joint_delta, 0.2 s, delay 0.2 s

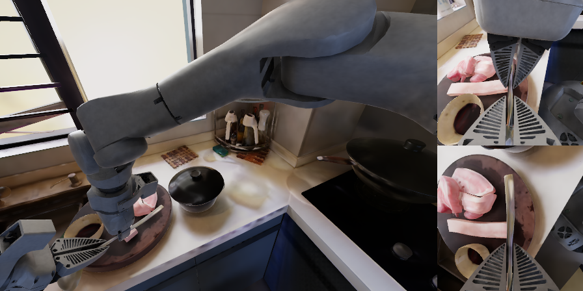R joints 61 19 -108 -90 -123 43 -33, 327 300 100, 10 28 -96, -66 -70 -27, 10. L joints -128 46 -104 -136 -51 -35 8, 289 335 102, 58 -38 -72, -67 -72 -16, 12. Base. Camera 49 24 582, 84 0 -55, 0 -100 0

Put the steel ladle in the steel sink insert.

R500500500500500500500528 L500500500500500500500488 B500500500
